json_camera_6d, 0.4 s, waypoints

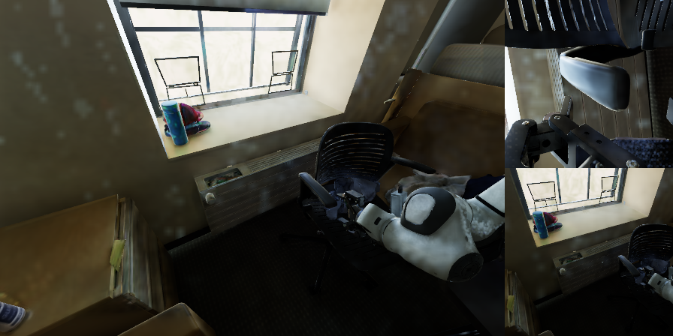R 327 145 653, -20 -13 97, 10 98 16, 89. Camera 783, 1 -76 -65
{"arm": {"position": [0.327, 0.145, 0.653], "rotation": [0.974, -0.133, 0.182, 0.105, 0.982, 0.157], "gripper": 0.089}}

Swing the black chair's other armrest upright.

{"arm": {"position": [0.310, 0.139, 0.719], "rotation": [0.978, -0.125, 0.169, 0.099, 0.983, 0.156], "gripper": 0.089}}
